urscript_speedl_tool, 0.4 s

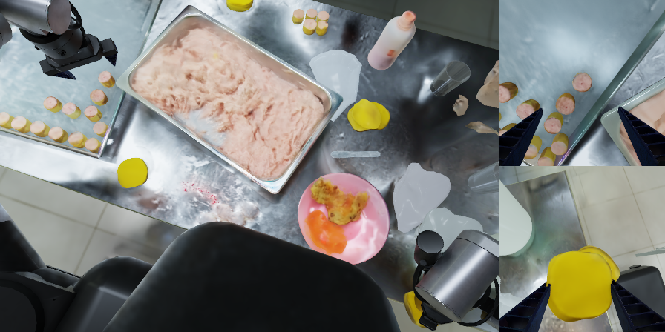R 409 729 -88, 42 87 -26, -54 1 -84, 75. L -402 697 465, -10 97 24, 92 0 38, 103. Camera 807, 0 96 28, 100 0 0

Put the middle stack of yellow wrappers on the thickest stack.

speedl(in_tool([-0.012, 0.011, 0.041, 0.01, 0.00, -0.01]), a=5) # right
rq_move(96) # right
speedl(in_tool([0.000, 0.000, 0.000, 0.00, 0.00, 0.00]), a=5) # left
rq_move(1) # left
